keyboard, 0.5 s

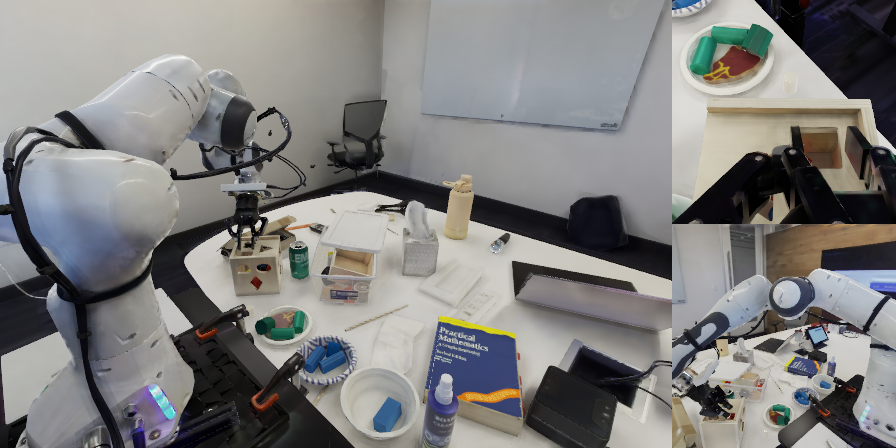R -286 494 879, 6 69 -72, -100 0 -8, 37. Camera 650, -1 43 90, 100 2 0

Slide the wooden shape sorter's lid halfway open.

> f2 s3 x36
